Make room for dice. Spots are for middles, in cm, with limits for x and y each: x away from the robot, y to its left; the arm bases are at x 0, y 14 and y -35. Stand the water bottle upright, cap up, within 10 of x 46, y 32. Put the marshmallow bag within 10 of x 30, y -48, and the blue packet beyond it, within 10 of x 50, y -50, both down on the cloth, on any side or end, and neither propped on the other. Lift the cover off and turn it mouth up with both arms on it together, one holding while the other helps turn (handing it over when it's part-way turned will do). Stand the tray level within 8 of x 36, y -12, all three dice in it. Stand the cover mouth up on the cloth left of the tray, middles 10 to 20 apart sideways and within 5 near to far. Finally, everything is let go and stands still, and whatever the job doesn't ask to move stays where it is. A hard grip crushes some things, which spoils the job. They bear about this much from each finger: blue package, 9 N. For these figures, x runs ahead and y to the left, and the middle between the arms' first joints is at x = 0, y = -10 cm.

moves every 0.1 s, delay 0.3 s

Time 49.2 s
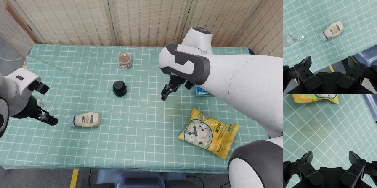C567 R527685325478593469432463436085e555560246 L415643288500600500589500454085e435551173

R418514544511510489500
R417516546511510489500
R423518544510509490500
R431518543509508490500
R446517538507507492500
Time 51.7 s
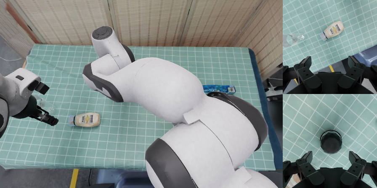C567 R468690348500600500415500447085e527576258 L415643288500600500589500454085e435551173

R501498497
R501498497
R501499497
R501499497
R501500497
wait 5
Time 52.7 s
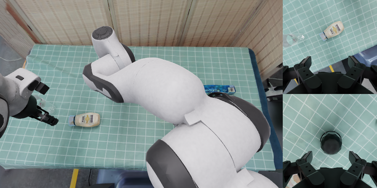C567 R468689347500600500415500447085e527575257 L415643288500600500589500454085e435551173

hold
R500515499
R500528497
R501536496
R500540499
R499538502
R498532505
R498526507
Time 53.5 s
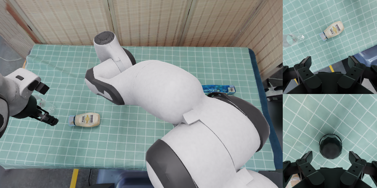C567 R469694345500600499415500447085e527576257 L415643288500600500589500454085e435551173

R498521508
R498515508
R498514509
R498514509
R498516509
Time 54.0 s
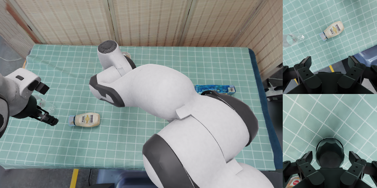C567 R469703344500600499415499447085e526579260 L415643288500600500589500454085e435551173

R498517509
R498517509
R498514509
R498511510
R498508510
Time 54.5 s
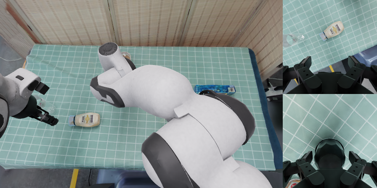C567 R469706344499600499415499447085e525581261 L415643288500600500589500454085e435551173

R498507510
R498507510
R498507510
R498507509
R498506507
R498504504501500499460
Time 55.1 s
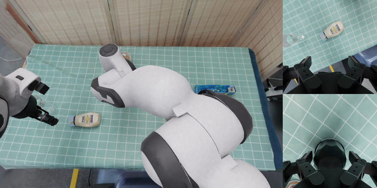C567 R469708344499600499415499447085e525582261 L415643288500600500589500454085e435551173

R498501502500500499460
R499499500500500500460
R500498499500500500460
R502499497499500500460
R502499498499500500460
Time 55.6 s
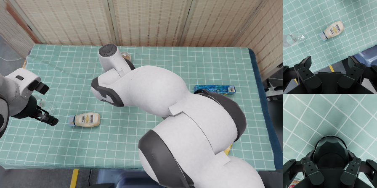C567 R468710346500600500416500446071e524584263 L415643288500600500589500454085e435551173

R502498498
R502498498
R502498498
R502498498
R502498498
R502498498
R501498498
R501498498
R500498498
R500498498
R499498498
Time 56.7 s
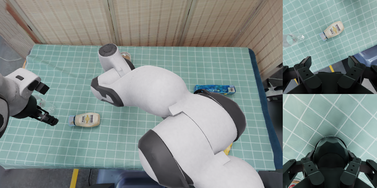C567 R468710346500600500415500447071e524584263 L415643288500600500589500454085e435551173

R499498499
R499498499
R499499499
R499499498
R499500498
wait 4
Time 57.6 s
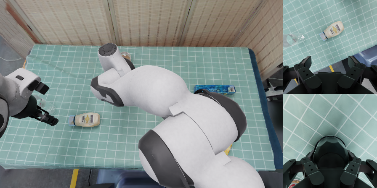C567 R468709346500600500415500447071e524584262 L415643288500600500589500454085e435551173

R503500494
R505501488
R510503476
R513504468
R517504460
R520503455
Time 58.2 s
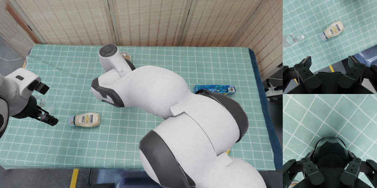C567 R470710344501600499416500446071e524582262 L415643288500600500589500454085e435551173

R521503453
R521503453
R520501454
R520503454
R519503454
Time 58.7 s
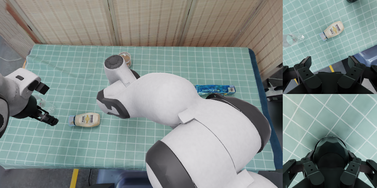C567 R476710331500600499416500445071e527574256 L415643288500600500589500454085e435551173

R518504455
R518505455501503500490
R518504455501503500490
R518504455501503500490
R517504457500503500490
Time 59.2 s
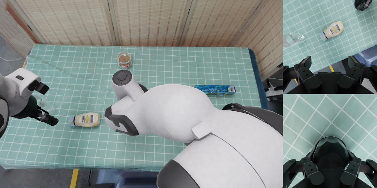C567 R484710316500600499417500444071e531566248 L415643288500600500589500454085e435551173

R512502467500503500490
R509500472500503500490
R506502477501503500490
R504503480501503501490
R502505483501503501490
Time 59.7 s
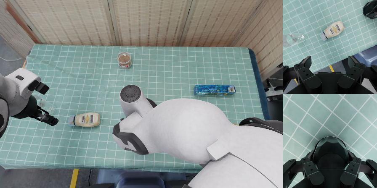C567 R491710301501600499417500444071e534560242 L415643288500600500589500454085e435551173

R502505486501503501490
R501504488501503500490
R500504488501503500490
R500503489500503500490
R501504489
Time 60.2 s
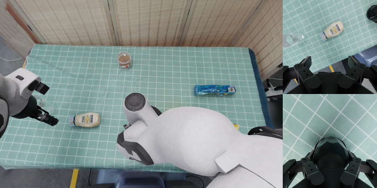C567 R494710295500600500417500444071e536558238 L415643288500600500589500454085e435551173

R500503491
R499503494501503500490
R498504496501503501490
R496504498
R496504499
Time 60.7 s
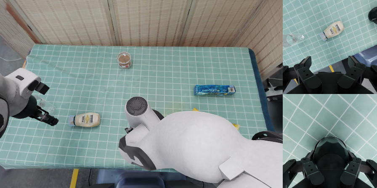C567 R496710291501600499417500445071e536557237 L415643288500600500589500454085e435551173

R500500500500500500490
hold
hold
hold
hold
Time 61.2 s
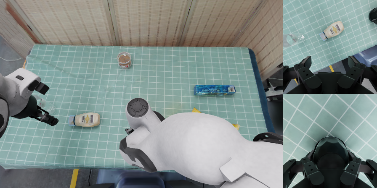C567 R496710291500600500416500445071e537557236 L415643288500600500589500454085e435551173

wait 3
R500494500
R500488500
R500468501
R500449502500500501490
R501445503498502506490 L506502501500500496460
R501448502496505510490 L513503501500500492460
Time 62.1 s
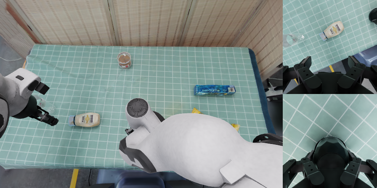C567 R496709290500600499416500445071e537556234 L415643288500600500589500454085e435551173

R504458501494507514490 L522506502500501486460
R508467501492508515490 L531508503500501482475
R509473503491509517490 L539510504500502476489
R508475504490510518490 L545512505500502472500
R508472505488512522490 L553514507500503467500
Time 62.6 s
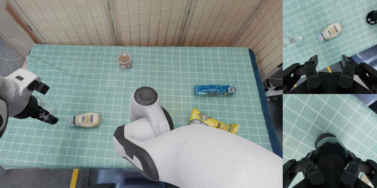C567 R495694290489599493414487451071e544551223 L417644288506600500589495455050e433551173

R508468506486514525490 L559517510500503463500
R507464509485515527490 L562520512499503461500
R508462511484516528490 L562522514499503460500
R507462512484517528490 L560523515499502460500
R507463511484517528490 L559523516499502461500
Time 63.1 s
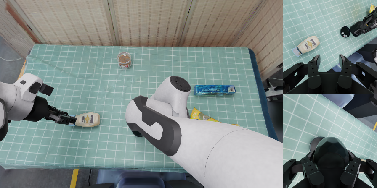C567 R498686288461590480415456471071e549549219 L436646288543590503581463454045e428551174

R508464510485516528490 L558524517499501461500
R508466510485516528490 L557524519500501462500
R509467510484516528490 L556526520500500463500
R510470510484516528490 L554528522500500463500
R511474509483516528490 L548528523501499467500
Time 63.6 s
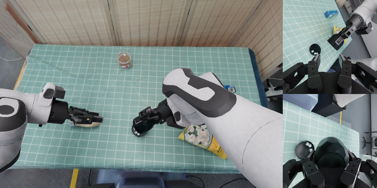C567 R499672288427563475434425503071e554549219 L462651289583555501549428452045e423549190

R512476508483516529490 L542529526501499470500
R512480507484515526490 L533529528502499477500
R512482506485514524490 L527527527502499482500
R510486506488511519490 L519524526502498488500
R508488505490509516490 L513519523502498491500
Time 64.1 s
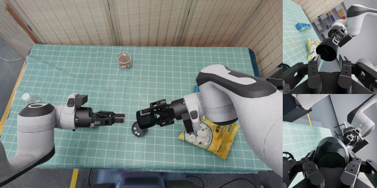C567 R501658290405526483470411533071e558550223 L483654289599511500509413452045e429550218

R507492505493506511490 L507515521503497495500
R506495504494504508490 L502512519503497497500
R506498504496502505490 L500511518503497499500
R505499504497501503490 L500511518503497499500
R505500504497500502490 L499512517503497499500
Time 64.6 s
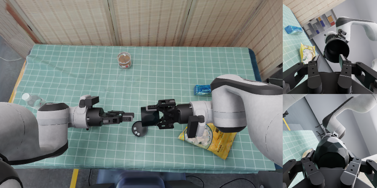C567 R503652291400503495495412547071e559551228 L490658292600496499496412453045e435556235

R505501504497500502490 L499512517503497500500
R505501504497500501490 L499513514502497500500
R505501504 L499513510
R503501504 L499511505
R501501503 L499507501
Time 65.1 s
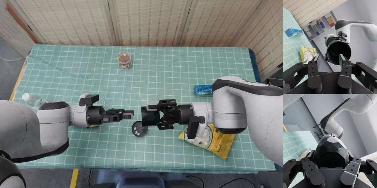C567 R503652291400501496498412548071e560551228 L490658294600496500496413450045e435557236

R499501502
L499497499
L499495499
L500495499
L500495499
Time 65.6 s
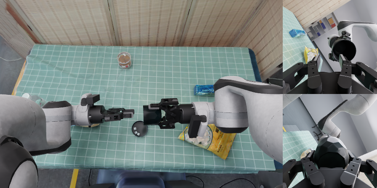C567 R505652292400500497499414550071e560552230 L490662296600496501497413450045e436559241

R501500498 L501495499
R502500498 L501495499
R501500498 L501495499
R501500498 L500496499
R500500498 L500497498
R500500498 L500499498
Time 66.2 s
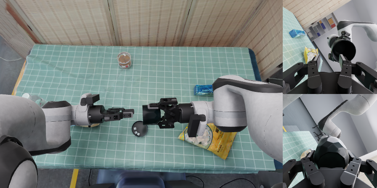C567 R504652292400500497498414550071e560552230 L489661296600495502497414450045e436559241

L500500497
L500502497
L500502497
L500502498
hold
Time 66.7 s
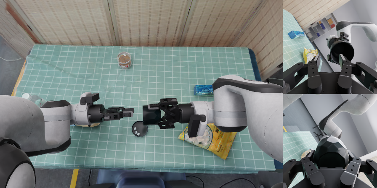C567 R504652292400500496498414550071e560552230 L490660297600495501496414449045e436559240

hold
hold
hold
L513499500
L523499500
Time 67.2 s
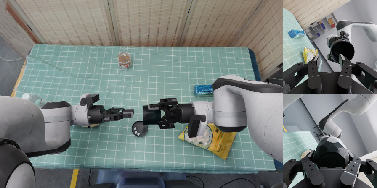C567 R504652292400500496498414550071e560552230 L490661296600495502497413450045e436558240

L528499500
L529500499
L525500499
L520501500
L516501501
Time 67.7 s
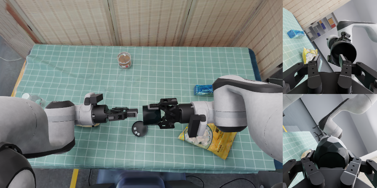C567 R504652292400500496498414550071e560552230 L495660296600496502497413450045e437558239

L512501501
L511500501
L511500501
L512500501
L512500501
